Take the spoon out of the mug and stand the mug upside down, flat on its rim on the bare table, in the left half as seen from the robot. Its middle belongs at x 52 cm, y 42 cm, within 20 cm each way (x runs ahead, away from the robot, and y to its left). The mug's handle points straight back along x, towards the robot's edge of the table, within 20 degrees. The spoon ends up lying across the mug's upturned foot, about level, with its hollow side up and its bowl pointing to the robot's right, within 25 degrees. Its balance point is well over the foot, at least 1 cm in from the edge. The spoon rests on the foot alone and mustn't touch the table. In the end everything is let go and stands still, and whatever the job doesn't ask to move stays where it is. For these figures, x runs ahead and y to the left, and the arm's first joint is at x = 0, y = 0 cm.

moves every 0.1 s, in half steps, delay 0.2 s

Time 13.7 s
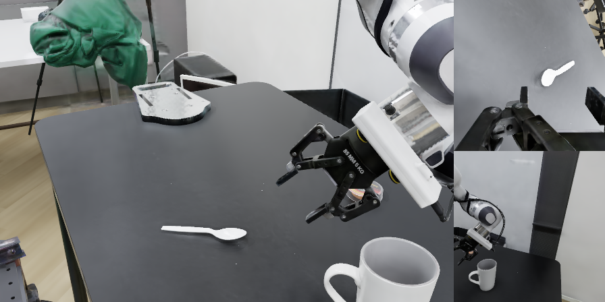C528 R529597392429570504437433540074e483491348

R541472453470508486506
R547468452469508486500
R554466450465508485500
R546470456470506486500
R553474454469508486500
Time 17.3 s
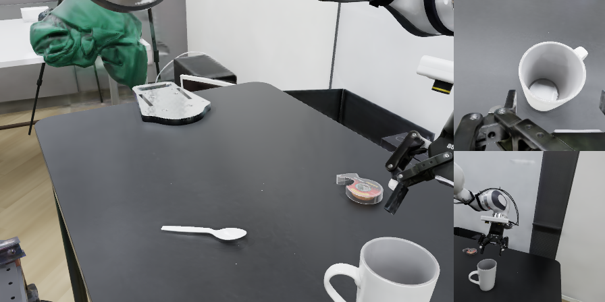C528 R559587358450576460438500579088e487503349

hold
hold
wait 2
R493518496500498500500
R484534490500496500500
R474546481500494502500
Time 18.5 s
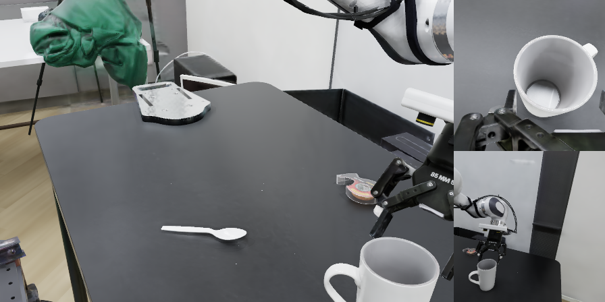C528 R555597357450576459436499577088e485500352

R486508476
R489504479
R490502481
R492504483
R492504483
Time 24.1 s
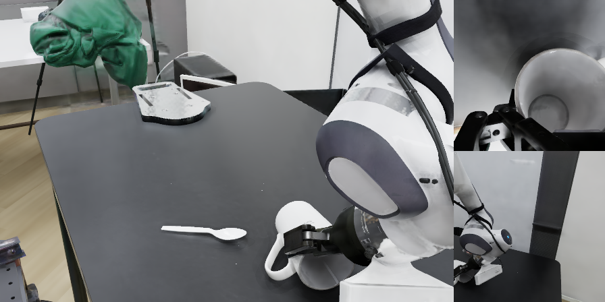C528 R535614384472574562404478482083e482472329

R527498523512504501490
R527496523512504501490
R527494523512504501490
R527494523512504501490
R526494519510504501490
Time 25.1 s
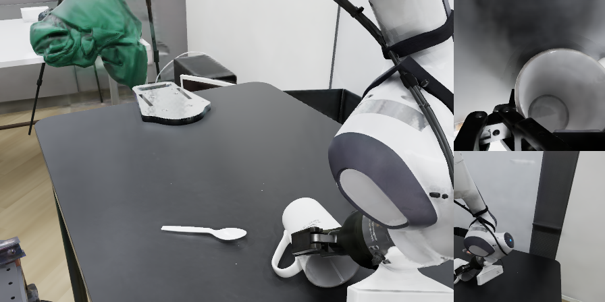C528 R539615387472570566404479482083e484475329

hold
R496498501
R496498501
R496498501
R496498499
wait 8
R496498499498500500514
R496498499498500500506
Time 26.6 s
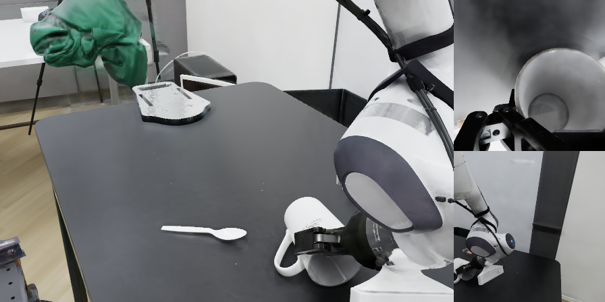C528 R539615387472569566404479481083e485476328

R496498499498500500506
hold
R499492498484498498500
R500486498470494494500
R500480498456492493500
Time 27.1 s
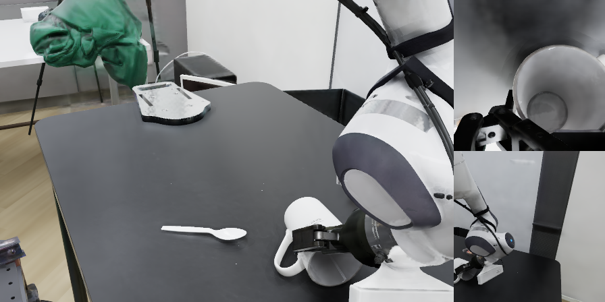C528 R539614387472569566404479481088e483474330

R501476502449490491500
R501476504445490490500
R501482502445490490500
R502490500447492490500
R504498499447492489500
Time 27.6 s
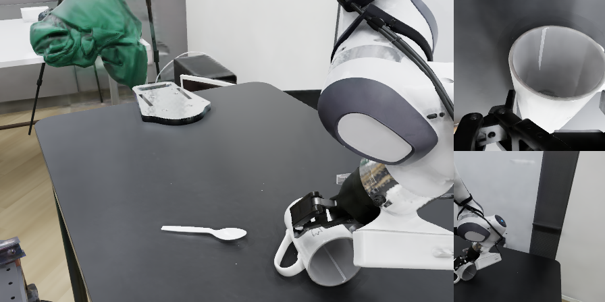C528 R538609390471586543405477479088e476470337

R509506498447492489500
R514512502447492489500
R518514503447492489500
R519516505447490489500
R522520504447490489500
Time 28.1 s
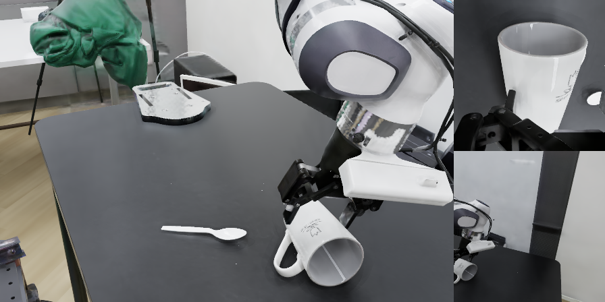C528 R535607391474596512405477480088e468468346

R524522504445490490500
R526526503445490490500
R530528504445490488500
R530532506443490488500
R530536506443488488500
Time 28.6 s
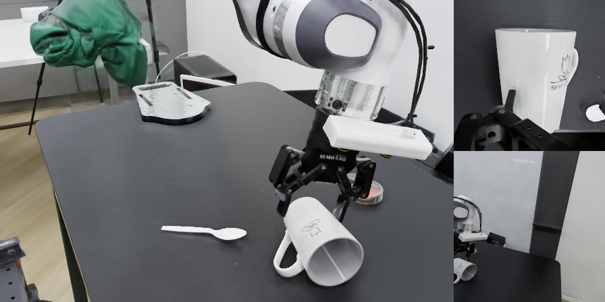C528 R533607392479596482405475480088e463473357

R527540507443488488500
R527544509444488486500
R527546509444488486500
R527544509448488485500
R529538509456490487500
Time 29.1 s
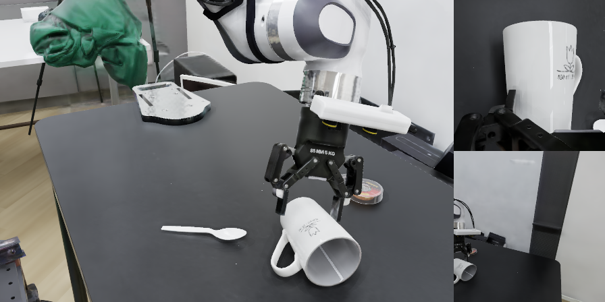C528 R533609393485587453406473480088e461485367

R529534507460490486500
R531530506462490486500
R531528506462490486500
R529524507470492488500
R527520507478494488500
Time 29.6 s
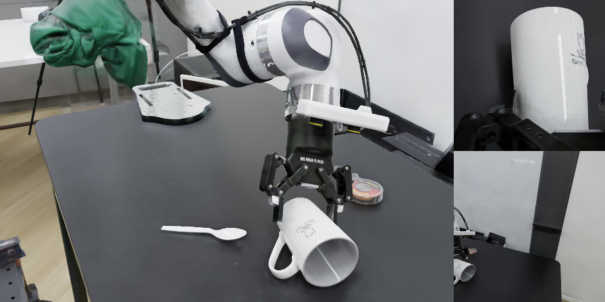C528 R533613394491575434406472481088e460499374

R526516505486496490500
R522510502490498491500
R520508501492498492500
R518508501492498492500
R516510502494498492500
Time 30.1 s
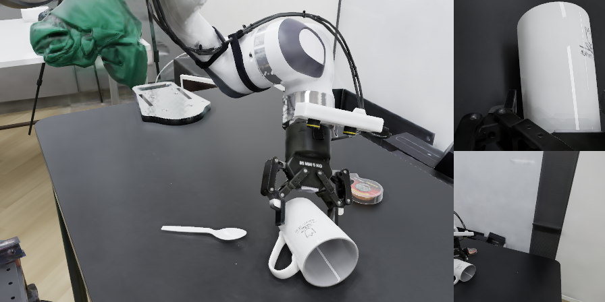C528 R535615395494570429406472481088e460507376

R511508505497498495500
R507504506
R505498505
R503496503
hold
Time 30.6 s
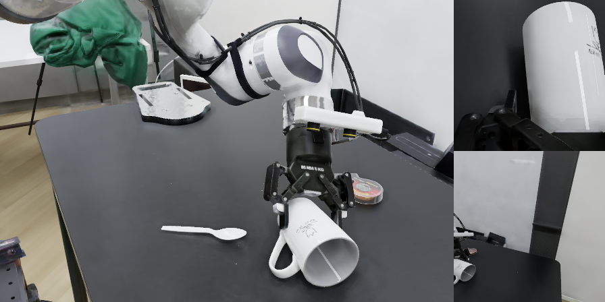C528 R537617395497568427405475480088e461511376

hold
hold
hold
R498500500500502500460
R498500500500500500460
R498500500500500500460
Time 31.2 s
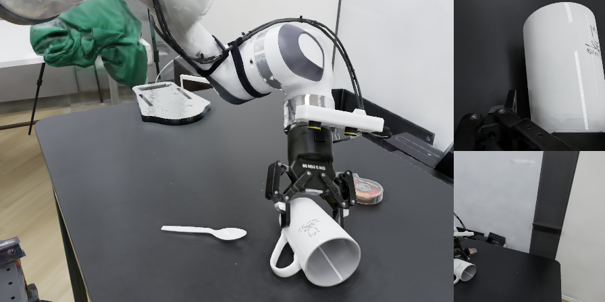C528 R537616395497568427405475481086e461511376

R498500500502500500460
R498500501502500500460
R498500501502500500460
R498474501507498504460
R498448501511496507490
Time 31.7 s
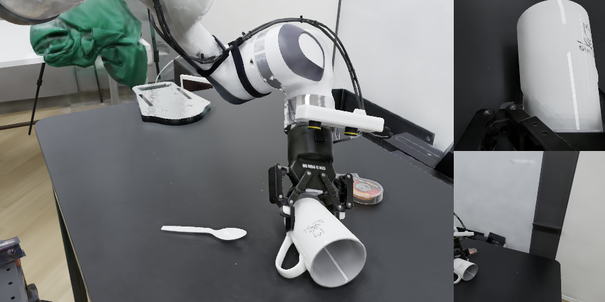C528 R537616395497568427405475481073e461509376

R492422506523492514490
R483400510533488523490
R461402525540486529490
R434412539545486532490
R417434551547486535490
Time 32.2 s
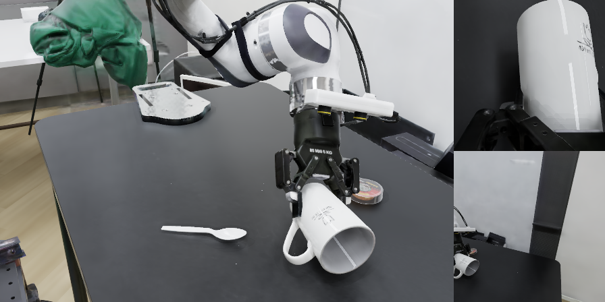C528 R539607397497576435408473473073e460499374

R409452557547484535490
R408468561547484533490
R410476562547482533490
R414480561547482533490
R416480561548482531490
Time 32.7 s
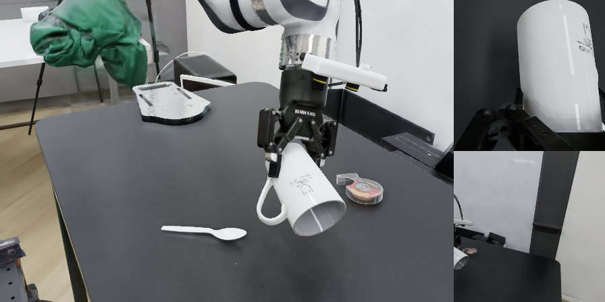C528 R527599410486589458417466456073e458482367

R420480562548484531490
R422480565548484531490
R423478565546484528490
R425478567546484528490
R425478567548484529490
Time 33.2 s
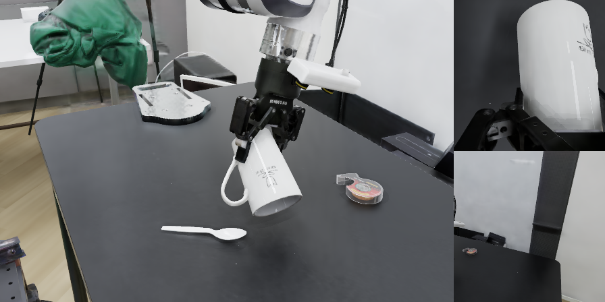C528 R513598423472594481428466439073e458475362

R425478567548484529490
R427480568549484527490
R429480567549484527490
R429480568549484527490
R429480568549484527490
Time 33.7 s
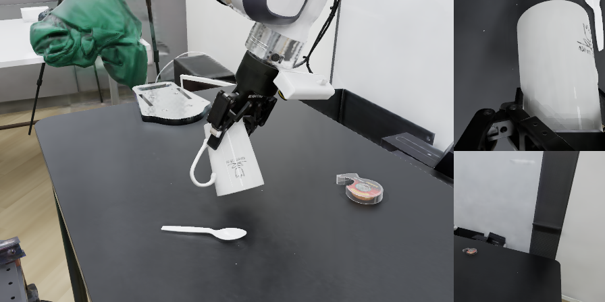C528 R499596437457590503440474424073e460473359

R433486569549484527490
R437492569545486524490
R456500553534490519490
R465510547531492516490
R472516544531492516490
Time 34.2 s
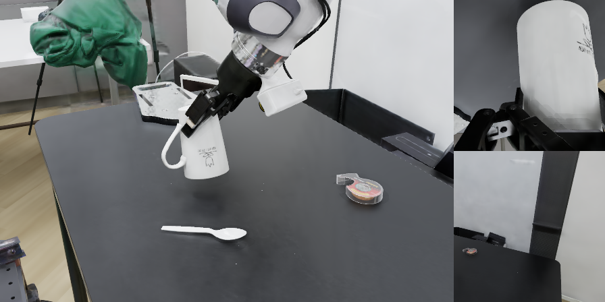C528 R486594448442579520452486414073e463474357

R476518544531492516490
R483516543528494513490
R493510535520498509490
R501510529516500508490
R504508526513500505490
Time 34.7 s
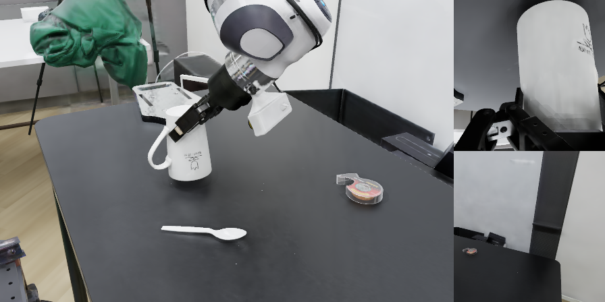C528 R481598452435571526457493410073e467478358

R505510522511500505490
R505512522511500505490
R503514519511500505490
R503516519511500505490
R505510520509502504490
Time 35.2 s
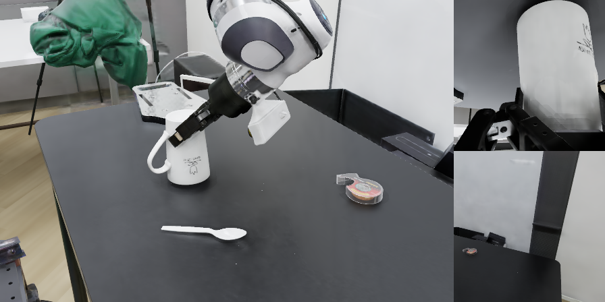C528 R481601453434570527458495410073e468481359

R505504520510502502490
R504504517508502502490
R504504517508502502490
R504504517508502502490
R504504517508502502490
R502504515506502501490
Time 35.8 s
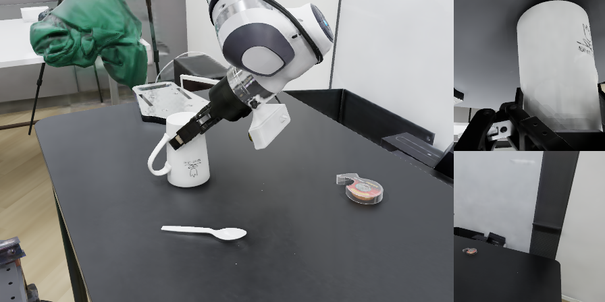C528 R481602454433569528458496410073e469482359

R502504509
R501502504
hold
hold
hold
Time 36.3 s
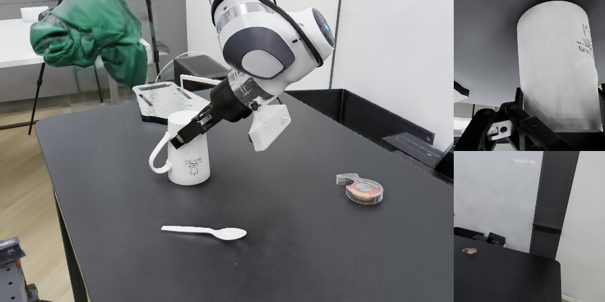C528 R481602455433568530457498410073e469483359

R500502498500498500516
R500502498500498500516
R500502498500498500516
R499500498500500500510
R518480488
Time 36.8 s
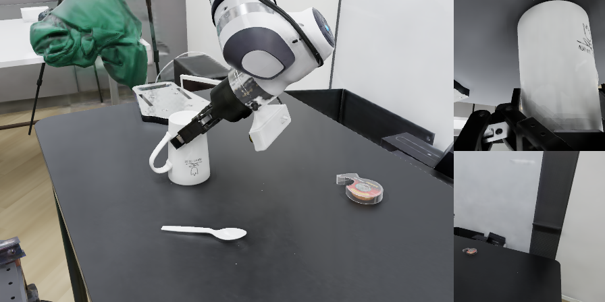C528 R481602456433568531457498410088e470483359

R534460480
R556434465498498500500
R571410450497496497500
R565424424490492483500
R552446404483490469500
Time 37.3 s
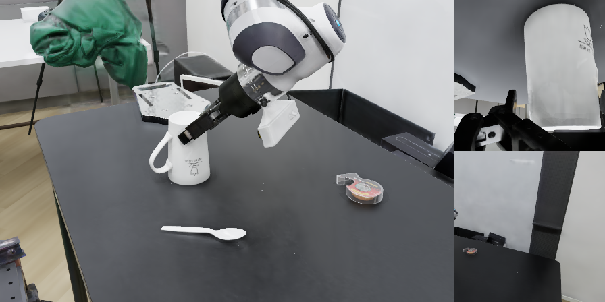C528 R488597454433567532456500410088e470481357

R524478389479488460460
R502500381476486455460
R489506404482490464460
R484514401483490463460
R488520394484488459468
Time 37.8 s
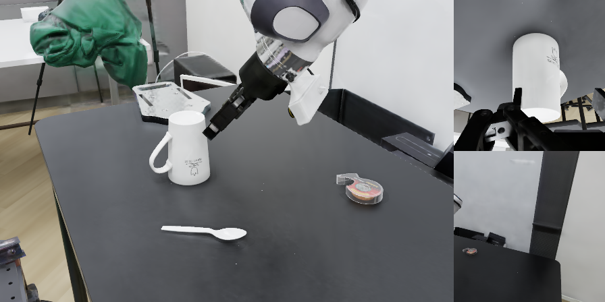C528 R497592441446581523462501408067e466472352

R491514407486490465478
R488514402485490463487
R489516396486490459500
R491510413488492466500
R487512406487492464500
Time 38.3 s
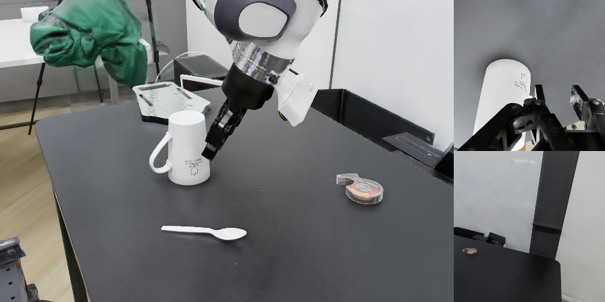C528 R497599429463592514468502405035e459464350

R489512404485492463500
R491508415488494468500
R487506422489496470500
R489502429490498473500
R492502434490498473500
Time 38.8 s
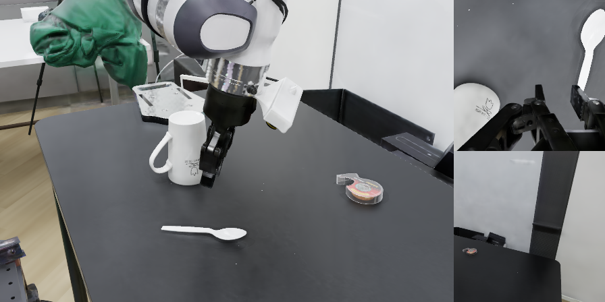C528 R496605417480598507475501403035e452459349

R493498440492498475500
R494494451493500480500
R494494459494500484500
R496494466495502486500
R498494468497502487500
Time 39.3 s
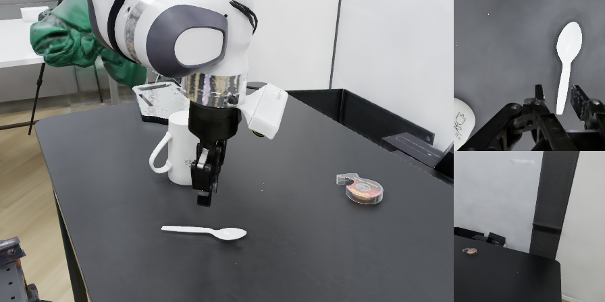C528 R495608410492600502478500402035e448457349

R497496470497502487500
R497498470497502489500
R496496474496502491500
R497494479498502493500
R500492484500504494500
